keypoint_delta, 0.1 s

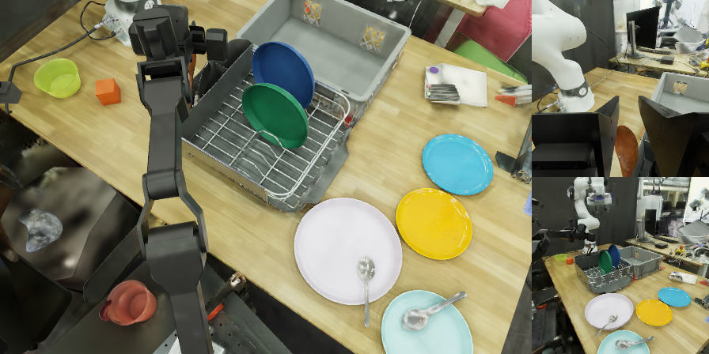R -173 518 590, 4 25 97, 100 6 -6, 22. Camera 799, -1 91 42, 100 1 0

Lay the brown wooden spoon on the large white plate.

R501502498462501501534505499
